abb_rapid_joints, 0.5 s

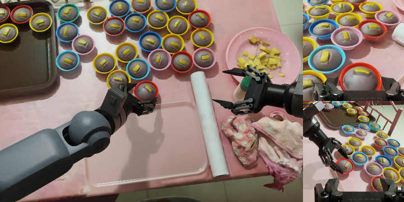R joints -98 10 57 130 50 -23 -27, 395 -156 213, 48 65 -60, 87 -47 19, 74. L joints 15 -38 49 -113 -70 27 -24, 477 25 26, 56 -49 -67, -66 -75 0, 78. Camera 121 47 915, 34 -4 -94, -11 -99 0
T_ROB_R: MoveAbsJ [-98.2,9.7,57.1,130.1,49.9,-23.4,-26.7], vmax, fine, tool0;
T_ROB_R: g_MoveTo 74.2;
T_ROB_L: MoveAbsJ [15.2,-38.4,48.8,-113.0,-70.0,26.8,-23.9], vmax, fine, tool0;
T_ROB_L: g_MoveTo 78.5;

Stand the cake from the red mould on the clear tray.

T_ROB_R: MoveAbsJ [-102.4,-21.0,56.1,125.6,62.1,-13.0,-22.3], vmax, fine, tool0;
T_ROB_R: g_MoveTo 64.1;
T_ROB_L: MoveAbsJ [12.6,-38.2,51.5,-112.9,-71.2,25.5,-24.1], vmax, fine, tool0;
T_ROB_L: g_MoveTo 70.1;
